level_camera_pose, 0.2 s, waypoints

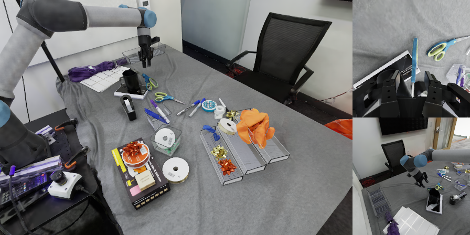R -205 489 1000, 1 82 -57, 69 -42 -59, 42. Camera 624, -4 68 73, 100 6 0
R449622500501582443569458441042

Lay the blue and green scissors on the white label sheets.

R451627500502574433570450448042
